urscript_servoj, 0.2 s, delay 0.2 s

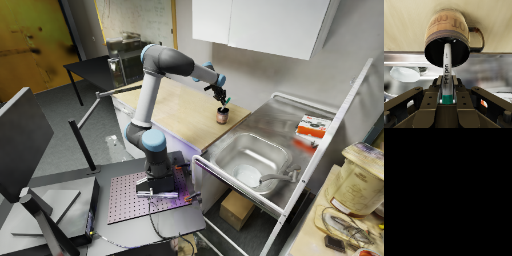R joints -145 -62 91 -117 -127 -88, 532 350 170, 33 -51 -79, 84 54 0, 13. Camera -8 -753 833, 21 78 -60, 96 -26 0
servoj([-2.5349, -1.0906, 1.5847, -2.0394, -2.2198, -1.5317])
rq_move(215)

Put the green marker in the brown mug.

servoj([-2.5385, -1.0262, 1.6347, -2.1529, -2.2196, -1.5355])
rq_move(255)
